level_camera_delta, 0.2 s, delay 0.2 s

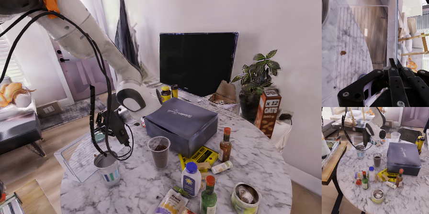R -333 403 585, -89 45 8, -42 -87 25, 4. Camera 579, -4 47 88, 100 9 0

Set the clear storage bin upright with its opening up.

R478488510493502493496
